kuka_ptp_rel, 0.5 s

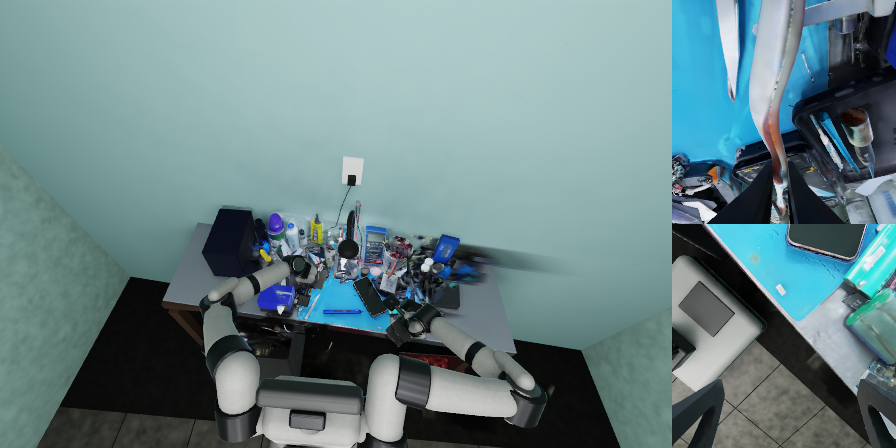R joints -45 88 -63 -132 55 48 -9, 318 -256 119, 18 18 -97, 70 -72 0, 84. L joints -55 27 -65 -81 -76 -44 -46, 504 71 66, 32 0 -95, 21 97 7, 9. Camera -100 -36 1203, 63 2 -78, 7 -100 3

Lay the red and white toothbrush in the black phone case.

R: GRIP(84.1)
L: PTP_REL {A1 0.84, A2 -7.09, A3 6.62, A4 14.92, A5 6.49, A6 5.62, A7 -13.45}
L: GRIP(0.0)
